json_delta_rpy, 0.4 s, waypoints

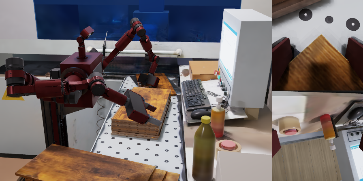R 481 -594 281, 78 35 -52, -27 94 21, 92. L 352 347 26, -32 -49 -81, -85 53 1, 61. Camera 521 -1774 827, -10 93 -34, 99 10 0

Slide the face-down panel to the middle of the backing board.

{"right": {"position": {"x": 31.5, "y": -131.4, "z": 0.4}, "rotation": {"roll": -6.7, "pitch": -3.3, "yaw": -3.6}, "grip": 0.98}, "left": {"grip": 0.66}}
